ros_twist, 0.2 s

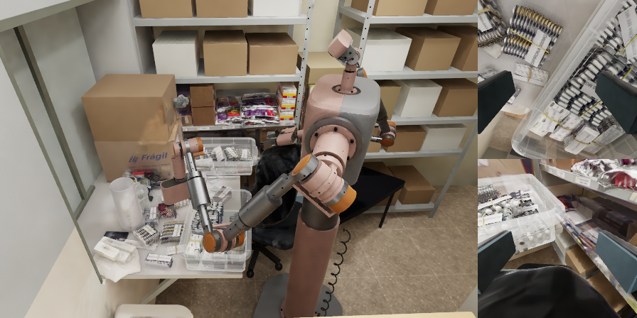R 362 -404 126, 92 1 -38, 0 -100 -3, 78. L 492 283 153, 2 -2 -100, -61 -79 1, 78. Camera -23 995 981, 31 -77 -56, -93 -37 0

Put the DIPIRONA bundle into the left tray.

right_twist: {linear: {x: 0.000, y: 0.000, z: 0.000}, angular: {x: 0.00, y: 0.00, z: 0.00}}
right_gripper: {position: 0.078}
left_twist: {linear: {x: 0.091, y: -0.249, z: 0.012}, angular: {x: -0.05, y: -0.12, z: 0.38}}
left_gripper: {position: 0.078}
